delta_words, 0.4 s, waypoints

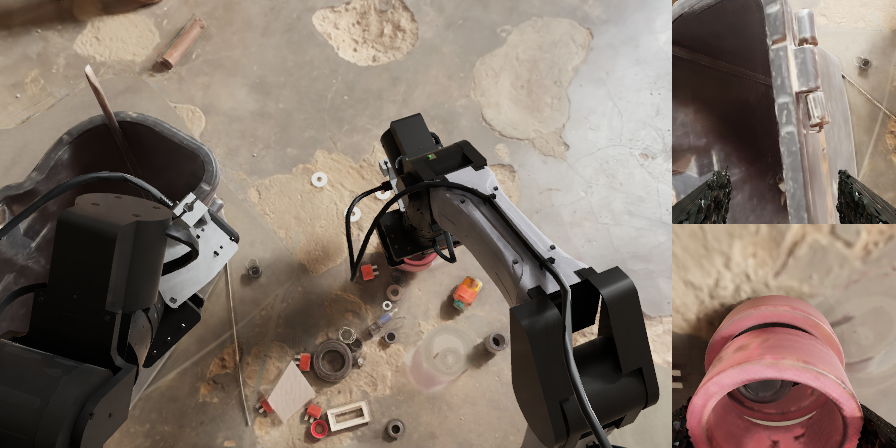R 116 831 243, 1 100 -2, 95 0 31, 69. L -175 538 136, -13 83 54, 67 47 -57, 53. Camera 877, 0 95 32, 100 0 0

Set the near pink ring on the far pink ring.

R left 4 away 5 tipaway 2 tipleft 1 close 11 L right 8 up 6 near 4 tipaway 2 tipright 2 open 1
